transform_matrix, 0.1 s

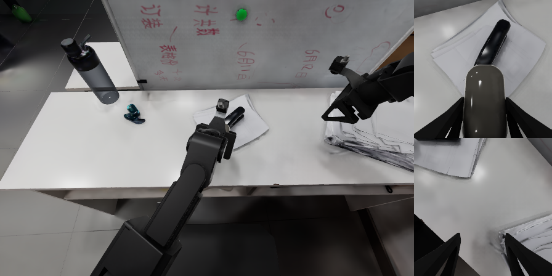R 522 -308 172, 24 25 -94, 72 -69 0, 55. L 492 -12 89, 61 -21 -76, -33 -94 0, 51. Base. Camera 219 23 557, 50 0 -87, 0 -100 0
right matrix: 0.651 0.719 0.242 0.522 0.676 -0.695 0.246 -0.308 0.345 0.004 -0.939 0.172; gripper: 0.055
left matrix: 0.720 -0.327 0.612 0.492 -0.250 -0.945 -0.210 -0.012 0.647 -0.002 -0.763 0.089; gripper: 0.051
base: 0.000 0.000 0.000

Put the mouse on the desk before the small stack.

right matrix: 0.651 0.719 0.243 0.522 0.676 -0.695 0.245 -0.308 0.345 0.005 -0.939 0.172; gripper: 0.056
left matrix: 0.699 -0.410 0.586 0.459 -0.318 -0.912 -0.259 -0.049 0.641 -0.006 -0.768 0.086; gripper: 0.010
